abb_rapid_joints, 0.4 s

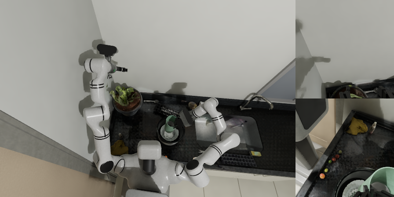R joints 51 64 -96 -78 -70 -105 104, 296 -152 301, -15 48 -86, 89 45 9, 4. L joints -126 -56 85 -1 144 98 -171, 522 228 599, 62 -10 -78, -14 -99 1, 62. Camera -110 14 1358, 50 3 -86, 9 -100 2
T_ROB_R: MoveAbsJ [50.8,64.2,-95.9,-78.4,-69.9,-105.5,103.9], vmax, fine, tool0;
T_ROB_R: g_MoveTo 3.9;
T_ROB_L: MoveAbsJ [-125.5,-55.7,84.9,-0.9,143.7,98.5,-170.8], vmax, fine, tool0;
T_ROB_L: g_MoveTo 62.0;

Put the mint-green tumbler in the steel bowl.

T_ROB_R: MoveAbsJ [43.3,69.2,-99.1,-79.1,-76.6,-99.9,97.5], vmax, fine, tool0;
T_ROB_R: g_MoveTo 0.0;
